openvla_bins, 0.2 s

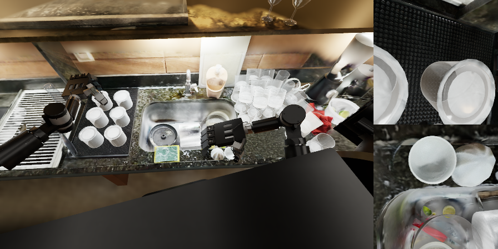R 189 138 766, 41 56 72, 69 33 -65, 114, tips -113 -42 144, -160 -172 129, -135 -193 129, -109 -213 122. L -477 -144 895, 15 56 82, -73 -49 47, 101, tips -110 48 141, -151 163 136, -125 183 134, -97 199 126. Base. Head -14 57. Camera 769, 0 -54 -84

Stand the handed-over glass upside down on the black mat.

132 129 128 128 128 127 255 128 128 128 128 128 128 128 128 128 128 128 128 128 124 121 128 128 128 226 128 128 128 128 128 128 128 128 128 128 128 128 128 128 128 128 128
